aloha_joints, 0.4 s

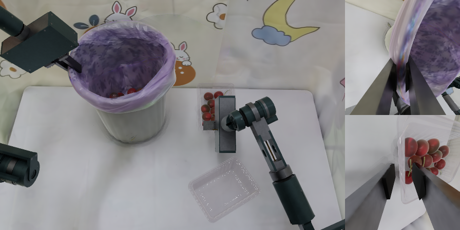R joints -65 91 61 -90 2 90 -66, 544 -131 48, 42 5 -91, 90 8 42, 26. L joints -134 -96 98 -97 -33 124 -48, 555 265 277, 12 -46 -88, 23 -85 48, 8. Camera 63 -33 942, 49 5 -87, 10 -100 0
[-2.344, -1.668, 1.707, -1.685, -0.576, 2.157, -0.831, 0.10, -1.129, 1.581, 1.063, -1.573, 0.039, 1.563, -1.145, 0.32]

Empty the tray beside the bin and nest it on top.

[-2.344, -1.668, 1.707, -1.685, -0.576, 2.157, -0.831, 0.04, -1.130, 1.581, 1.062, -1.568, 0.038, 1.558, -1.145, 0.04]
